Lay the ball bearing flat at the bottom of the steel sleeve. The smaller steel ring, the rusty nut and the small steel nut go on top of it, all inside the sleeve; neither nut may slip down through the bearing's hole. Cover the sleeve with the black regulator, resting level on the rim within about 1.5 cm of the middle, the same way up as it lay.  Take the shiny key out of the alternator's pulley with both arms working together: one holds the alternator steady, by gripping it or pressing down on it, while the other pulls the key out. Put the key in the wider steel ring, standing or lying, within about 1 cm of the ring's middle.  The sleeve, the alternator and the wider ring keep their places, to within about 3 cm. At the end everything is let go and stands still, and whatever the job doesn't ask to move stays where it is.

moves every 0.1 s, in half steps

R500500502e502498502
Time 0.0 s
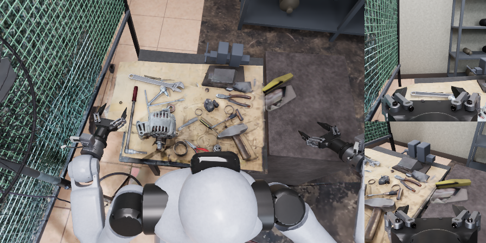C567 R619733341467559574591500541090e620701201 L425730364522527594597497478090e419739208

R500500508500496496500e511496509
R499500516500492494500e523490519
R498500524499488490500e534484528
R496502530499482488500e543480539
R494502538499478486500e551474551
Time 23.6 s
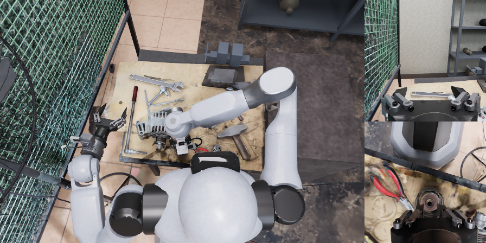C567 R490775331500600501402500478028e571667348 L425730364522527594597497478090e419739208

R500474502
R500490502
hold
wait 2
R528498526498514498500e520480493
R581490581498548496500e565440476
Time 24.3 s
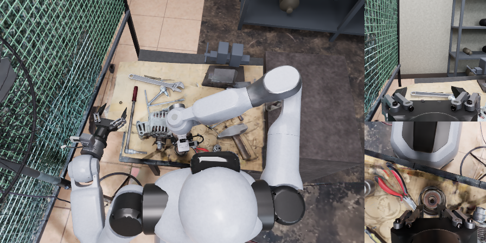C567 R494773334500600499401500487028e574662347 L425730364522527594597497478090e419739208

R620478629502574498500e596412458
R601474614506562502500e581428457
R550486555504528500500e537466478
R511498511
hold
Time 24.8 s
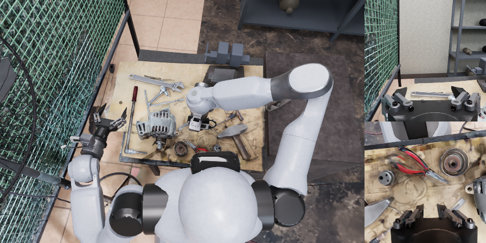C567 R510769351500600500402500520028e587651341 L425730364522527594597497478090e419739208

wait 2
R501502516502506500500e498502502
R499506552502520500500e496512506
R502512592500538500500e491522511
R507516618500548500500e487530515
R516516623500550500500e487532515
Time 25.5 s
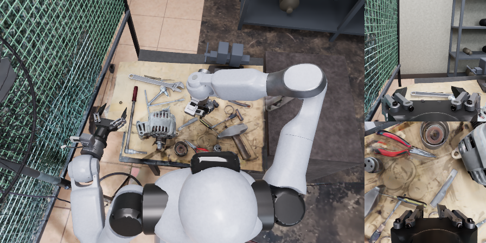C567 R511771369500600500411500546028e585655343 L425730364522527594597497478090e419739208

R517514605500544500500e489530513
R514510569500530500500e491520509
R506506528500512500500e496510504
R500502506
R498502500
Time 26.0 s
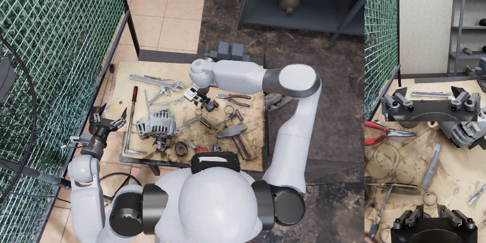C567 R513773381501600500421500561028e584659344 L425730364522527594597497478090e419739208

hold
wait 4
R500512500500500500510
R500524500500500500510
R502532500500500500518
R504532500500500500513
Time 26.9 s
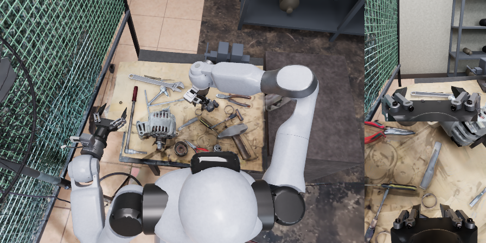C567 R512777381500600500420500561043e583661345 L425730364522527594597497478090e419739208

R502530500500502500511
R502530500500502500506
R502530500
R504530500
R502520500e504524504
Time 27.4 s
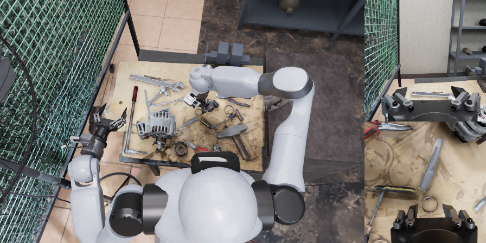C567 R513784381500600500421500561052e582665346 L425730364522527594597497478090e419739208

R502512500e506522502
R500508500
R502506502
R502504502500500500460
R502502502500500500460
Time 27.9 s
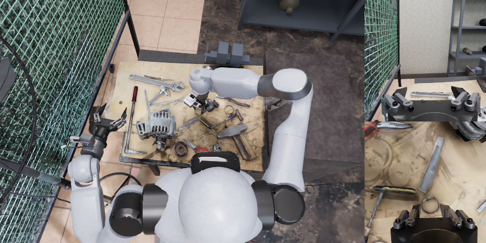C567 R513786381500600500421500561040e583668346 L425730364522527594597497478090e419739208

R502502500500500500460
R500500500500500500463
R500500500500500500463
R500500500500500500463
R500482500
R500464500
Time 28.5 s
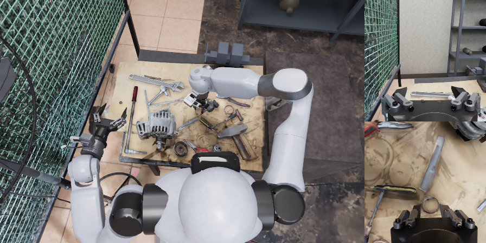C567 R513784381501600500421501561038e583667346 L425730364522527594597497478090e419739208

R500454500
R498452500
R498454498
R498452500
R498470500
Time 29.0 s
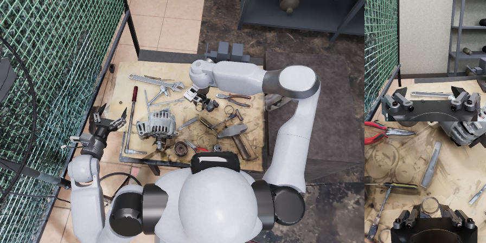C567 R513774381501600501421500561038e585661345 L425730364522527594597497478090e419739208

R498488500
R500498496
R500498496
hold
hold
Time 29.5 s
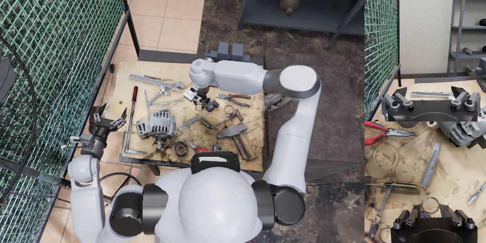C567 R513773381501600500421500561038e584661345 L425730364522527594597497478090e419739208

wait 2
R484498475498488500490e496500502
R447496415496460500490e484502505
R412490345496428500490e469506510
R401482292496406500490e457508513
R423476286498402502490e455508511
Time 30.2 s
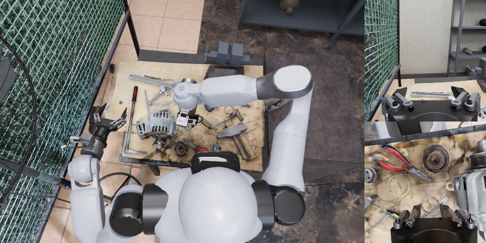C567 R497769350501600499401501511038e579661346 L425730364522527594597497478090e419739208

R449474319502414502490e462508508
R477482383502444502490e474508506
R489494449500478502490e490504503
R499500490
hold
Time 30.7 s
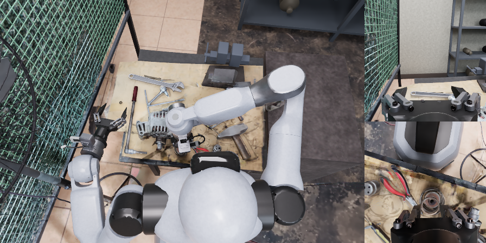C567 R492766330500600500402500479038e574662347 L425730364522527594597497478090e419739208

hold
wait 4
R496512502
R494524502
R494532504
R496532506e482494501
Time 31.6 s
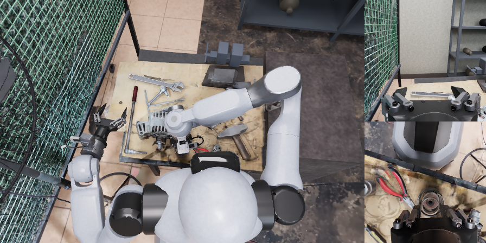C567 R491771330500600500402500478038e573664348 L425730364522527594597497478090e419739208

R496530506e482492501
R500528508
R498530506
R500530504
R500528504
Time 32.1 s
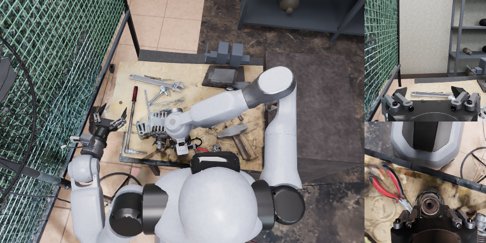C567 R490778331500600501402500478038e569666348 L425730364522527594597497478090e419739208

R502528502
R502522502
R502514502
R500510502
R500510502e504518502
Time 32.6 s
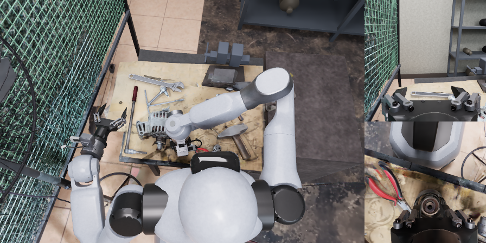C567 R490782330500600501402500478038e569668349 L425730364522527594597497478090e419739208

R500506502500500500514e506518502
R498502502498500500505
R500500504
hold
hold
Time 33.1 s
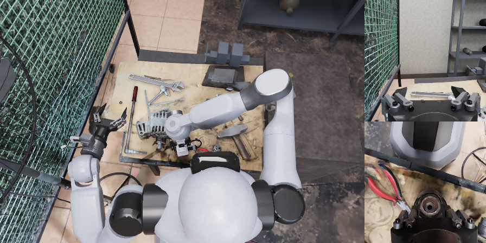C567 R490782331500600500402500478043e569670349 L425730364522527594597497478090e419739208

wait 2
R500492502
R500482502
R498474502
R500470500
R500464500
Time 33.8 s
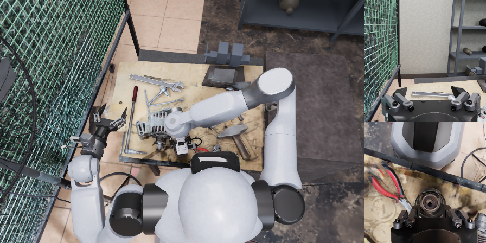C567 R490777331500600500402500478043e570668349 L425730364522527594597497478090e419739208

R500458500
R498474500
R500492500
hold
Re498490498
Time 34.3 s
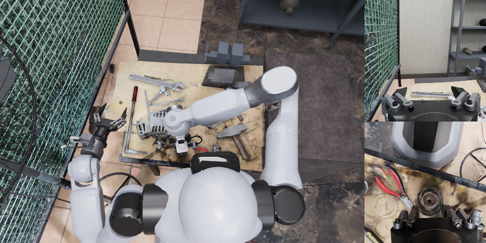C567 R490773331500600500402500478043e572664348 L425730364522527594597497478090e419739208

R513500513504498502500e510484495
R543502551510490501500e535454486
R585498585514482501500e562416468
R618490593512480499500e579392449
R632482568504484500500e580394437
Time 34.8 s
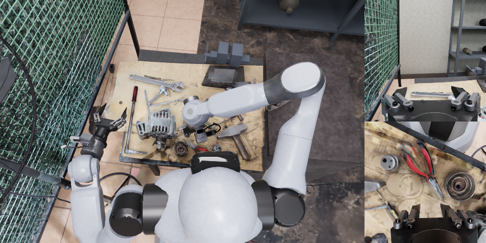C567 R507772346497600507406499465043e583649341 L425730364522527594597497478090e419739208

R619478539500490500500e570412436
R581482517498494498500e545446455
R534492504e517478481
R508498501
hold
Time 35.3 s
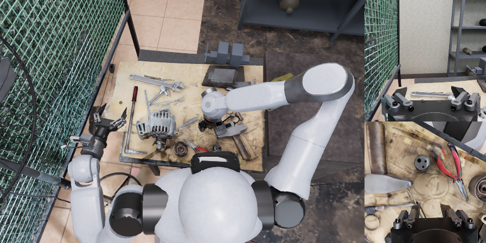C567 R521769350497600506408499462043e592639333 L425730364522527594597497478090e419739208

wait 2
R499502510502500502500e500498500
R497506540504496506500e498498500
R499512578506492508500e494496500
R509514608510490507500e488496503
R526512621510488505500e486494503
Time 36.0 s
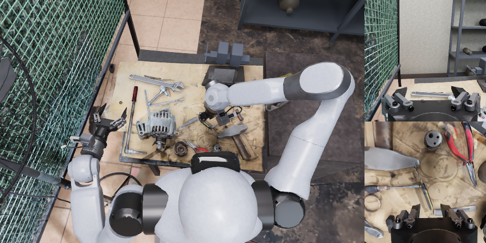C567 R521772366490599510412496453043e591638333 L425730364522527594597497478090e419739208

R546510619508486501500e486494503
R561506612506488498500e486496503
R566502594504490494500e488496503
R561498574501494492500e488498503
R541498546502496494500e492498502
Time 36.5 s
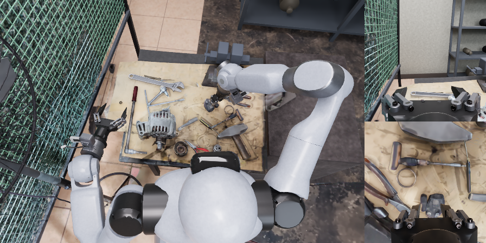C567 R534773388492599511417499444043e588637334 L425730364522527594597497478090e419739208

R517498521e496498500
R502500504
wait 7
L500500502e500500502
L499498510502498498500e496504506
L499498520502496494500e493508514
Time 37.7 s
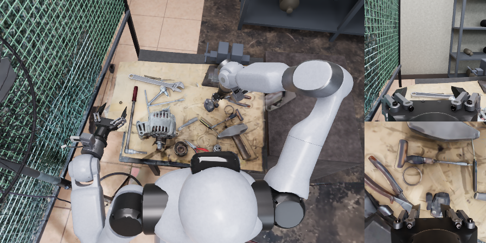C567 R536773389492599512418501443043e588637334 L424730365521526594598496479090e418740210

L500498530503494490500e489510523
L498498538503492490500e486512529
L499502544501490488500e482514537
L501504548501488486500e481516543
L503512552499488484500e479516547
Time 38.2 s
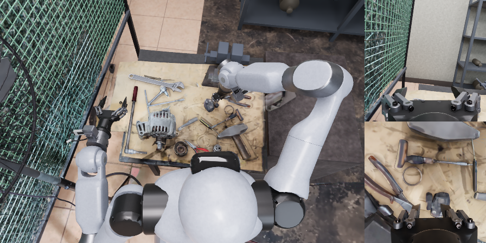C567 R536773389492599512417501444043e588637334 L423730376514522596598485489090e414743218

L505518554497488484500e477514552
L503526554493486486500e475512556
L507534552491486487500e474510560
L509542550487486487500e474508562
L509554544483486489500e474506564
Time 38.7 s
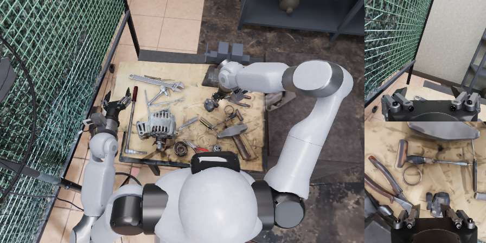C567 R536773389492599512417500444043e588637334 L424739389503529596596472505090e408746233

L510558537482486493500e474502564
L508564530478486495500e474498562
L507568522476486499500e474494562
L501568512474486504500e474490560
L500568502474486504500e475488556
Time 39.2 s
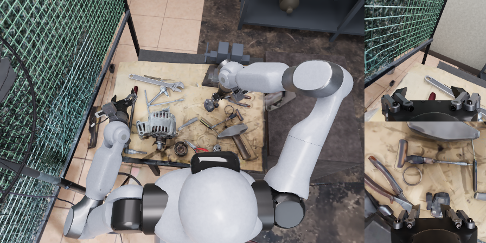C567 R536773389492599512417500444043e588637334 L424756394490550586593474525090e401744248

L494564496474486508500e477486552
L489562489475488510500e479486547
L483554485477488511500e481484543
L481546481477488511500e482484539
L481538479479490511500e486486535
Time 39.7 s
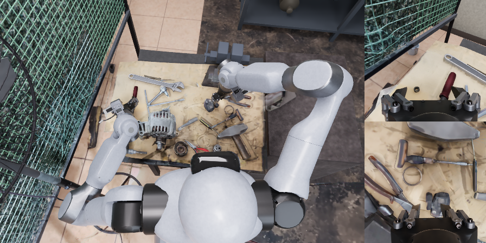C567 R536773389492599512417500444043e588637334 L419771389475566571591490541090e396741259

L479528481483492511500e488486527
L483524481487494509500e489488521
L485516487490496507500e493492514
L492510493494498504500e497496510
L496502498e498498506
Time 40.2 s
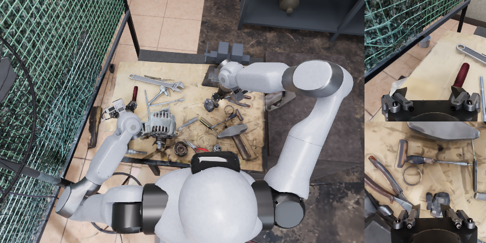C567 R536773389492599512417500444043e588637334 L416775386468571563589499545090e394738262

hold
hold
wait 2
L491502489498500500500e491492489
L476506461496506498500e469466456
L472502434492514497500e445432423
